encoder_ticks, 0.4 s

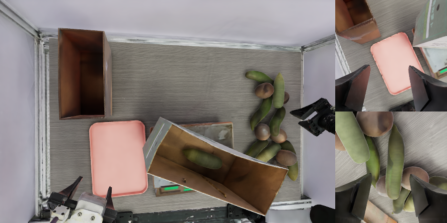R joints -23 118 109 -61 -6 21, 422 -451 133, 35 -3 -93, -63 -74 -21, 63. L joints 7 78 114 -79 23 20, 284 290 381, 71 -29 -64, -38 -93 0, 65. Camera 455 204 852, -1 -17 -99, 0 -99 17
1786,3386,3285,1352,1985,2282,63,2132,2935,3343,1148,2309,2275,65

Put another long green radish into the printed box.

1776,3391,3264,1346,1990,2294,64,2132,2935,3343,1148,2309,2275,65
